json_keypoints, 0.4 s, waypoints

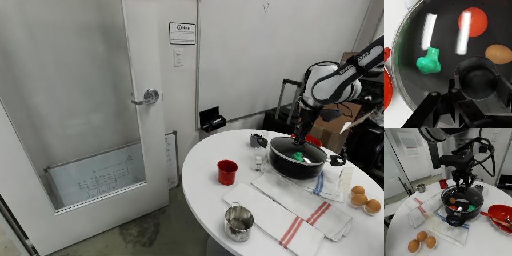R 640 -138 158, -2 6 -100, 1 100 6, 45. Camera 329 717 612, 72 -52 -46, -58 -81 1
{"arm": {"points": [642.4, -145.8, 278.1, 639.4, -170.7, 156.3, 639.9, -105.6, 160.5]}}

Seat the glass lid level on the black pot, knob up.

{"arm": {"points": [641.1, -145.2, 269.2, 640.6, -160.1, 149.1, 640.8, -128.7, 149.3]}}
